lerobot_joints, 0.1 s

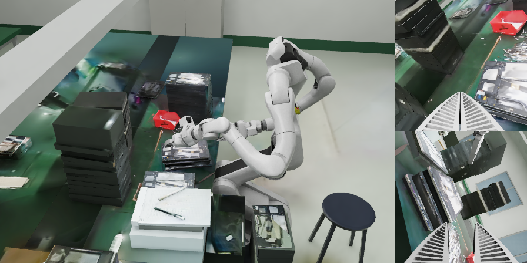R joints -139 -6 -6 -118 -79 18 -30, 266 -88 101, 95 30 -12, 22 -33 92, 45. L joints 86 51 -2 -146 -8 55 -30, 499 156 182, 67 -40 -63, -72 -56 -41, 0. Camera 131 1625 1294, 12 -82 -56, -99 -14 0
{"right_j1.pos": -138.7, "right_j2.pos": -5.7, "right_j3.pos": -5.6, "right_j4.pos": -118.0, "right_j5.pos": -79.3, "right_j6.pos": 17.6, "right_j7.pos": -30.0, "right_grip.pos": 38, "left_j1.pos": 86.4, "left_j2.pos": 51.0, "left_j3.pos": -2.2, "left_j4.pos": -146.2, "left_j5.pos": -8.2, "left_j6.pos": 55.5, "left_j7.pos": -30.2, "left_grip.pos": 0}

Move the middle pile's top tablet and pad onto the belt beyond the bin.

{"right_j1.pos": -135.2, "right_j2.pos": -7.1, "right_j3.pos": -6.7, "right_j4.pos": -113.6, "right_j5.pos": -88.1, "right_j6.pos": 14.8, "right_j7.pos": -34.2, "right_grip.pos": 38, "left_j1.pos": 75.9, "left_j2.pos": 58.6, "left_j3.pos": 5.8, "left_j4.pos": -141.8, "left_j5.pos": -6.4, "left_j6.pos": 52.0, "left_j7.pos": -34.5, "left_grip.pos": 0}
